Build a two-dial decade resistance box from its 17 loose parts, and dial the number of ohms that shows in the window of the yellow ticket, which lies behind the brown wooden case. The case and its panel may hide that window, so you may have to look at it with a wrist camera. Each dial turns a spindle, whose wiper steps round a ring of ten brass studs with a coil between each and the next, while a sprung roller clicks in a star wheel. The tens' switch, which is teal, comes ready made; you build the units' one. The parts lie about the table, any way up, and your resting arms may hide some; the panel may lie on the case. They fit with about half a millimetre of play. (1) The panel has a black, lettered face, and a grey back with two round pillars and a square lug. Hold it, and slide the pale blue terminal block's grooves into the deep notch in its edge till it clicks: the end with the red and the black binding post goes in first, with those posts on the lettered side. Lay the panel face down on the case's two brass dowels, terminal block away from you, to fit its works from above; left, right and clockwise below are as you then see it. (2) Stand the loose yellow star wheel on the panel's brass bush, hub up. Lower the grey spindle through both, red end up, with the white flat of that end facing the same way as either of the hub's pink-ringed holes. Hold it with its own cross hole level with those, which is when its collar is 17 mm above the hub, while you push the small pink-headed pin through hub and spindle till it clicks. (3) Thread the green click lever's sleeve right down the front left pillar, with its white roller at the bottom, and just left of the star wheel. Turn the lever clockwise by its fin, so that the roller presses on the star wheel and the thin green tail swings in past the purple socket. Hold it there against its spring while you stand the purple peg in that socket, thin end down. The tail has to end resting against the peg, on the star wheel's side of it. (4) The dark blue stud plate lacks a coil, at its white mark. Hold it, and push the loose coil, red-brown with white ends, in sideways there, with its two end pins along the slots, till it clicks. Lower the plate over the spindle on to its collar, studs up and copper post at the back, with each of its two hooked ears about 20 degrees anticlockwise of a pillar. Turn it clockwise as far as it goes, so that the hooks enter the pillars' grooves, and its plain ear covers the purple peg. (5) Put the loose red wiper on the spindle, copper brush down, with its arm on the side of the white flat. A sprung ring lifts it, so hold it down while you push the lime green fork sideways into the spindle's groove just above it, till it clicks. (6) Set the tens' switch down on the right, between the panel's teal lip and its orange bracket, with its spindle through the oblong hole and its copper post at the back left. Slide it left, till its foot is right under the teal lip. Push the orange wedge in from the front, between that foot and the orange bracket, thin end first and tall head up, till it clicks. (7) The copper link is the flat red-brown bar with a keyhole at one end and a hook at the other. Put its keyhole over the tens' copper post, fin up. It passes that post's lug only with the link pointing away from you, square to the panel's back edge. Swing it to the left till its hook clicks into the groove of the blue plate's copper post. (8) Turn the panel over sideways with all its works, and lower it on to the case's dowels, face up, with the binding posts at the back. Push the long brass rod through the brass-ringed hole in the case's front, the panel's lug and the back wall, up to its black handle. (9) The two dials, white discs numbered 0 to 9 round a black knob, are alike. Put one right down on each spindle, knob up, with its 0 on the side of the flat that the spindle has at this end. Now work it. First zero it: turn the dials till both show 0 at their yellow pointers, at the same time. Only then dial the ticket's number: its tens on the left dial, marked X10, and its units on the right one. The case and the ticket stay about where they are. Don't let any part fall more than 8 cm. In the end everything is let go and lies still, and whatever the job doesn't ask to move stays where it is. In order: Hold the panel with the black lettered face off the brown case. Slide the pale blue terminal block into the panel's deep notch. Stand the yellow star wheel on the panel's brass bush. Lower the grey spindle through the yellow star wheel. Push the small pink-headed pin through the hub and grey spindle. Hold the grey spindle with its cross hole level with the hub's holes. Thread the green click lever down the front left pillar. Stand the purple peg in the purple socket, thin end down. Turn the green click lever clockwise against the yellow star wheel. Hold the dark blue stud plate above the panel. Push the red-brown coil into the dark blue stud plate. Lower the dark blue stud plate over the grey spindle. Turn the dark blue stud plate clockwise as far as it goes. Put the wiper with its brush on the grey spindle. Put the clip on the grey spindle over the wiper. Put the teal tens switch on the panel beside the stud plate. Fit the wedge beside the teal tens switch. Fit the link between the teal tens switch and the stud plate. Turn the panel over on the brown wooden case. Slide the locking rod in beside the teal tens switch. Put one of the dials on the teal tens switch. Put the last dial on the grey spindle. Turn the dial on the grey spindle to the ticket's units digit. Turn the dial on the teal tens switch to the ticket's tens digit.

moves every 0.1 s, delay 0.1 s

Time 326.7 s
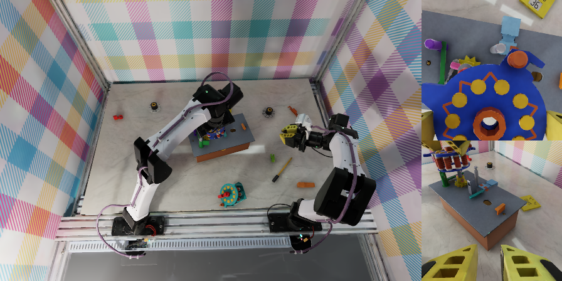C560 R567688368415531543545501589018 L504688375500595532589486543084

L472477511512495509490
L475479510511496509490
L488487504507499506490
L509493498504503500490
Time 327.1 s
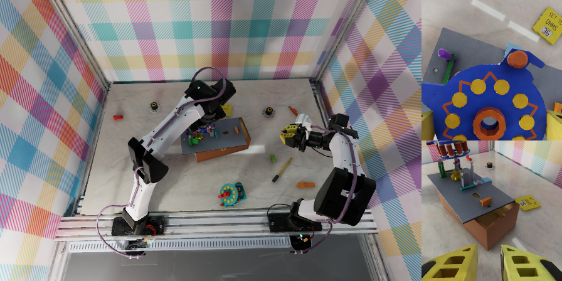C560 R567688368415531543545501589018 L493683379489592538587490548084

L517500497501504497490
L519502496500504495490
L517503497500503495490
L512503500499501496490
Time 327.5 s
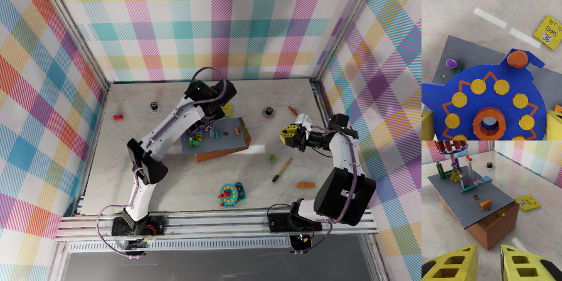C560 R567688368415531543545501589018 L493682378487590541588492547084

L508504501499500496490
L507504501499500497490
L505505501
L503505501
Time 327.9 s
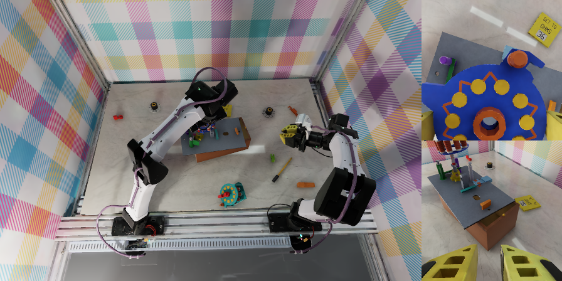C560 R567688368415531543545501589018 L495681378490590542588489546084

L501505500
L500504500
L500504500
L499504500
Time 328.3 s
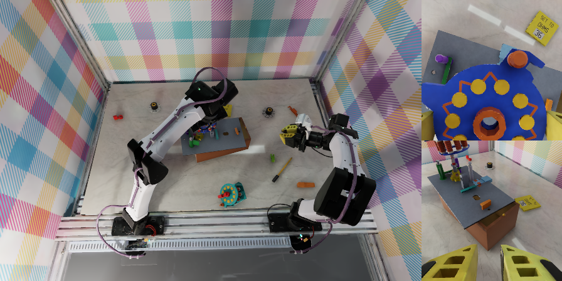C560 R567688368415531543545501589018 L495682378491591541588488546084

L499504500
L499504500
L499504500
L499503500
L500502501
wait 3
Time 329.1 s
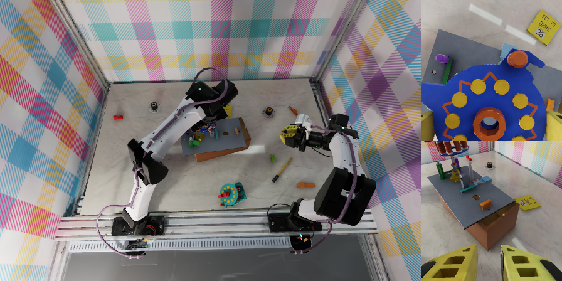C560 R567688368415531543545501589018 L495682378490591541588489546084

hold
hold
L500498500
L500497500
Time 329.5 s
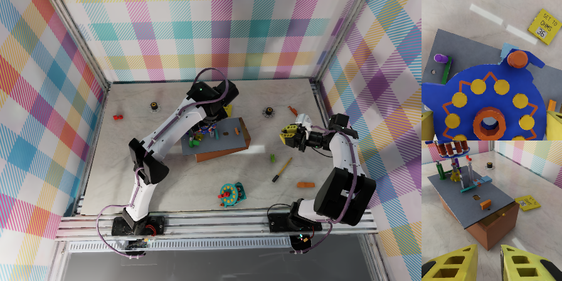C560 R567688368415531543545501589018 L496683378490591541588489546084

L500498500
L499498500
hold
hold
